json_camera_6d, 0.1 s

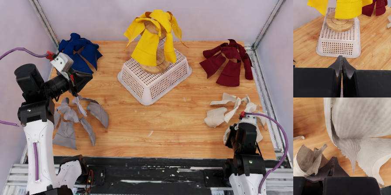R 371 167 937, 22 -33 92, 96 23 -15, 0. L -205 -76 764, 71 -53 46, 70 61 -38, 0. Camera 951, -2 -51 -86
{"right": {"position": [0.371, 0.167, 0.937], "rotation": [0.167, -0.916, -0.364, 0.961, 0.234, -0.147], "gripper": 0.000}, "left": {"position": [-0.205, -0.076, 0.764], "rotation": [0.079, -0.588, -0.805, 0.697, 0.610, -0.377], "gripper": 0.000}}

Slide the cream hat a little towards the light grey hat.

{"right": {"position": [0.360, 0.181, 0.937], "rotation": [0.205, -0.922, -0.330, 0.946, 0.273, -0.176], "gripper": 0.000}, "left": {"position": [-0.205, -0.076, 0.764], "rotation": [0.079, -0.588, -0.805, 0.697, 0.610, -0.376], "gripper": 0.000}}
